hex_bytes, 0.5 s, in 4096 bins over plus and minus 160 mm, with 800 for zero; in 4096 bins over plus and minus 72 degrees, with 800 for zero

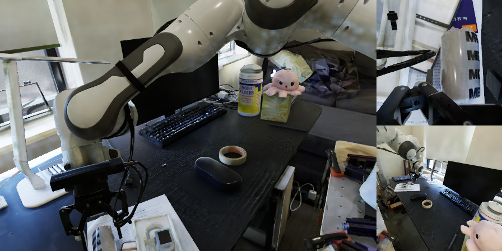R -216 457 376, 20 87 -46, -91 -1 -41, 70. Camera 483, -2 43 90, 100 5 0

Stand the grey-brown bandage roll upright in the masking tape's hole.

7F880B8077FE7FD7FBB41
